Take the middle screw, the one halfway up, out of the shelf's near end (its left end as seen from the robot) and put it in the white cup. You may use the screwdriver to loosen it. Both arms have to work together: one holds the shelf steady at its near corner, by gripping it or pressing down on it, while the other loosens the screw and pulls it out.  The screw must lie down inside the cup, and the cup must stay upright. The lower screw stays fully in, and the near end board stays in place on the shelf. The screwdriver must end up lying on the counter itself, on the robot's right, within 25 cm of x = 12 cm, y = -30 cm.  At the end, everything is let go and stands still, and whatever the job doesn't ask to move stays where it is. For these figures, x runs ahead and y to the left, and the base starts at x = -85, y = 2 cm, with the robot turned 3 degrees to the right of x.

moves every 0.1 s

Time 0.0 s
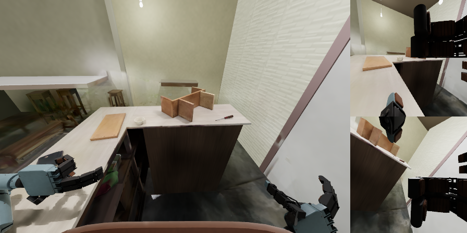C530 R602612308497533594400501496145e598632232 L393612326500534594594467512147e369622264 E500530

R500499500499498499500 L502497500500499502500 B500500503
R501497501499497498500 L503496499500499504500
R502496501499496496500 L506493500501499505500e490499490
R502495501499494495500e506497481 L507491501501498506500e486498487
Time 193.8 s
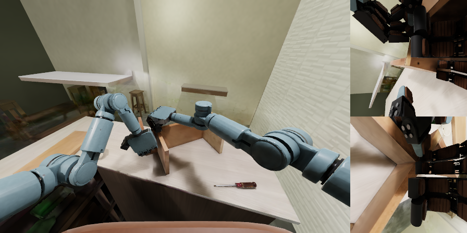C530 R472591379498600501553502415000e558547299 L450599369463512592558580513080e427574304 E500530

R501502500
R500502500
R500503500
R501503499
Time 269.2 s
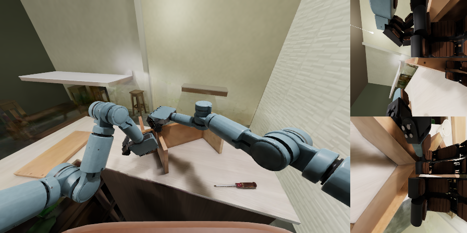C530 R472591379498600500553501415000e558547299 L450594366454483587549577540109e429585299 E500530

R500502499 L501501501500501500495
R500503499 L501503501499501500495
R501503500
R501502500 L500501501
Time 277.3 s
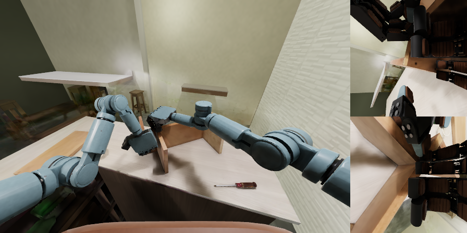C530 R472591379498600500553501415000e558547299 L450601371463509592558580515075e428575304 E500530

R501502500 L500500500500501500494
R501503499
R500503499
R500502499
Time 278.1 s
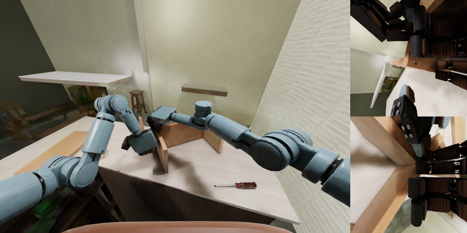C530 R472591379498600500553501415000e558547299 L450601371463510593558580515072e428575304 E500530

R501502499
R501502499
R500502500
R500503500
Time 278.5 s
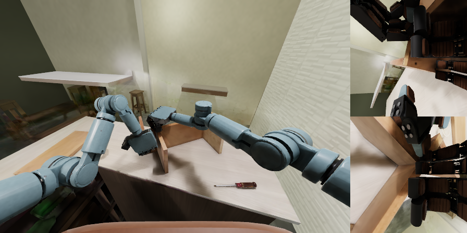C530 R472591379498600500553501415000e558547299 L450601371463510593558580515072e428575304 E500530

R501503500
R501502499
R501502499
R500503500
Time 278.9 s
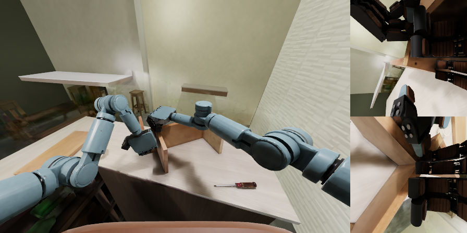C530 R472591379498600500553501415000e558547299 L450601371463510593558580515072e428575304 E500530

R500502499
R501502499
R501503500
R501503500
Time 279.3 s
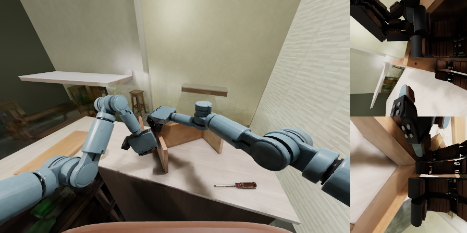C530 R472591379498600500553501415000e558547299 L450601371463510593558580515072e428575304 E500530

R501502500
R500502500
R500503499 L499501499500500498500
R501502499 L499501499501500496500
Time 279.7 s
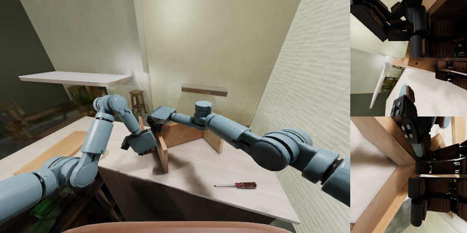C530 R472591379498600501553501416000e558547299 L450600370464510593559579515072e428576304 E500530

R501502500 L498501500502500496500
R501503500 L498502499502500497500
R500503499
R500502499
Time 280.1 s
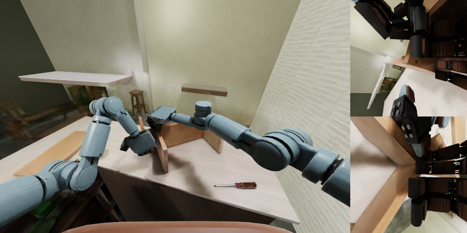C530 R472591379498600501553501415000e558547299 L449601370464509593562577517071e426579303 E500530

R501502500
R501503500
R501502500
R501502499
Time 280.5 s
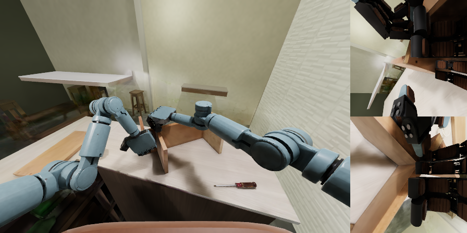C530 R472591379498600501553501415000e558547299 L450601370464509593562576517071e426579303 E500530

R501503499
R500502500
R500502500
R501503500
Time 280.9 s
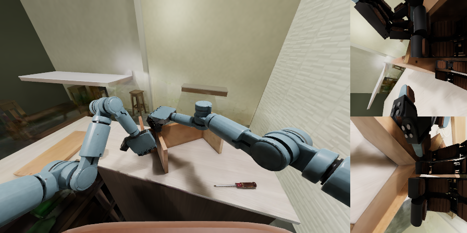C530 R472591379498600500554501416000e558547299 L450601370464509593562576517071e426579303 E500530

R501503499
R500502499
R500502499
R501503500
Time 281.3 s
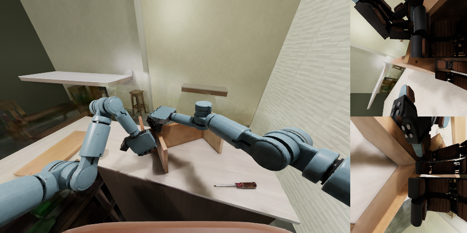C530 R472591379498600500553501415000e558547299 L450601370464509593562576517071e426579303 E500530

R501503500
R501502500 L500501500500500499500
R501502500 L500502499501500497500
R500502499
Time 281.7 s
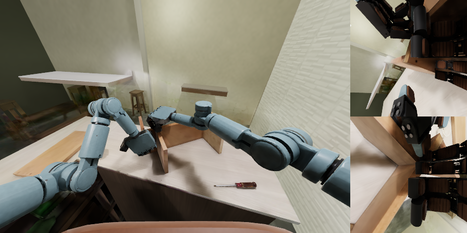C530 R472591379498600500553501415000e558547299 L449601370464509593564575517071e426580303 E500530

R500502499
R501503500
R501503500
R501502500
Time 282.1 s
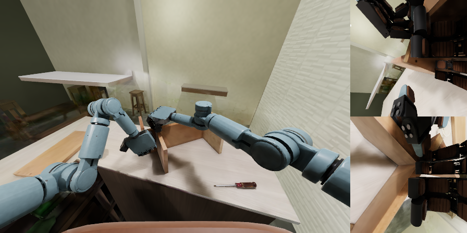C530 R472591379498600500553501415000e558547299 L449601370464509593564575517071e426580303 E500530

R500502499
R500503499
R501502500
R501502500
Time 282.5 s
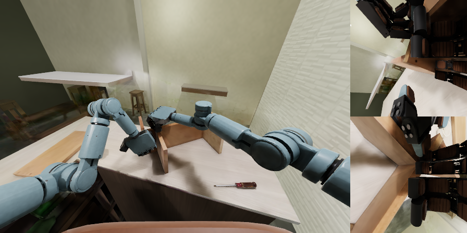C530 R472591379498600500553501415000e558547299 L449601370464509593564575517071e426580303 E500530

R501503500 L500501500501500499500
R501503500 L499501499501500498500
R500502499
R500502499
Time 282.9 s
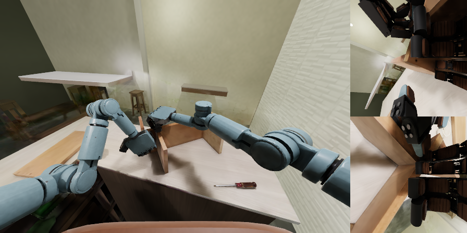C530 R472591379498600501553501416000e558547299 L449601370464509593565574518070e425581303 E500530

R501503500
R501502500
R501502500
R501503499
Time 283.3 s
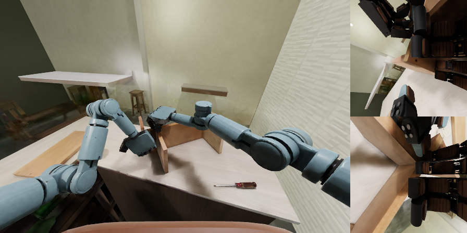C530 R472591379498600501553501416000e558547299 L449601370464509593565573518070e425582303 E500530

R500502499
R500502500
R501503500
R501503499
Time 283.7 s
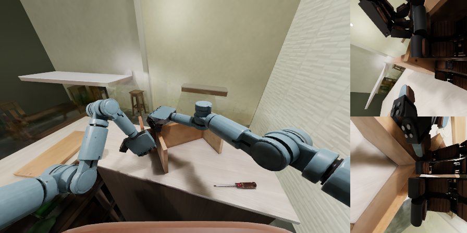C530 R472591379498600501554501416000e558547299 L449601370464509593565573518070e425582303 E500530

R501502500
R501502500
R501502500
R500502499
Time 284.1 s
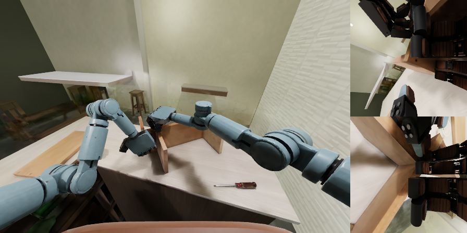C530 R472591379498600500553501416000e558547299 L449601370464509593565573518070e425582303 E500530

R500503499 L500500499500500499500
R501503500 L500500499501500498500
R501502500
R500502499
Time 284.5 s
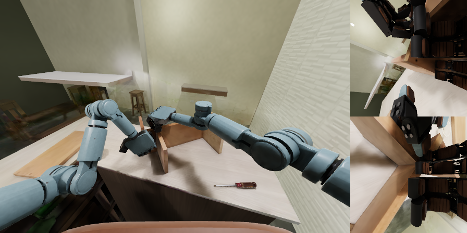C530 R472591379498600500553501416000e558547299 L449601370464508593566572519070e425583302 E500530

R501503499
R501502500
R500502500
R500503499
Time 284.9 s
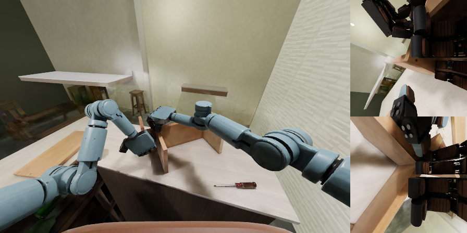C530 R472591379498600500554501416000e558547299 L449601370464508593567572519070e425583302 E500530

R501502499
R501502500
R501502500
R501502500
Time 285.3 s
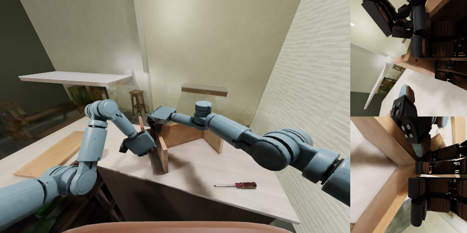C530 R472591379498600500553501415000e558547299 L449601370464508593567572519070e425583302 E500530

R500503500
R500502500 L500501499
R501502499 L500501499500500499500
R501503499
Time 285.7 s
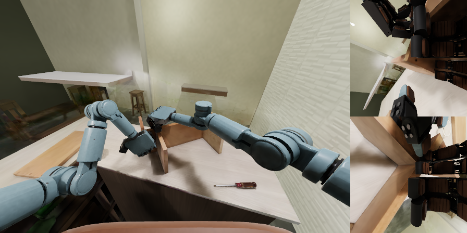C530 R472591379498600501554501416000e558547299 L449601370464509593567571519070e425583302 E500530

R500502500
R500502500
R501503500
R501502499
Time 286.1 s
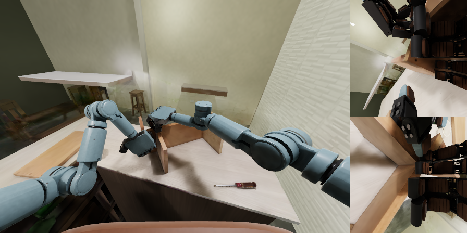C530 R472591379498600501554501416000e558547299 L449601370464509593567571519070e425583302 E500530

R501502499
R501502500
R500502500
R500503499
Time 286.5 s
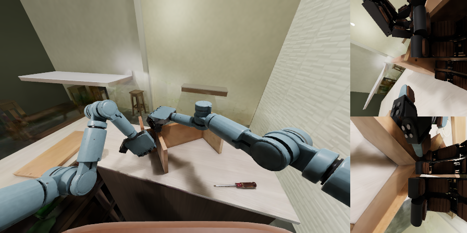C530 R472591379498600500554501416000e558547299 L449601370464509593567571519070e425583302 E500530

R501503499
R501502500
R501502500
R501503500
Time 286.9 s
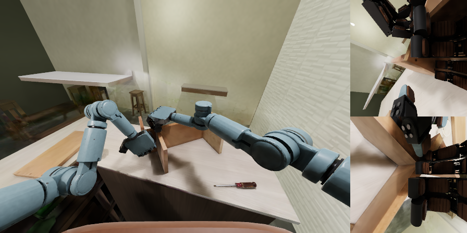C530 R472591379498600500553501415000e558547299 L449601370464509593567571519070e425583302 E500530

R500503500
R500502499 L502500497
R501502499 L503500494
R501502499 L502496493505497503511
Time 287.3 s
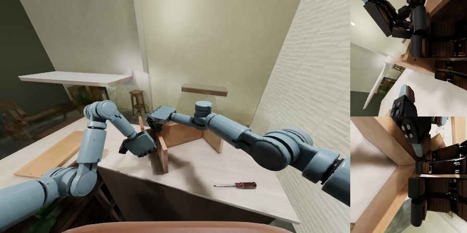C530 R472591379498600501553501415000e558546299 L449601368463507593567571521072e426584301 E500530

R502502498 L501492492509495505511
R502502497 L503491491509495505515
R502503497 L503491490509495506512
R502503496 L503492490509495506515
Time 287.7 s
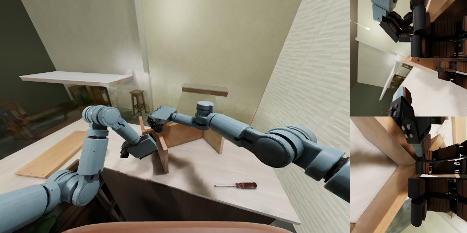C530 R473591379499600501553502415000e558544299 L450597364455491589558573537090e428589298 E500530

R502502496 L503492492509496505512
R501502498 L502494494506498503505e498503498
R501502498 L501494496502498502511e498497502
R502502497 L501492497501499503511
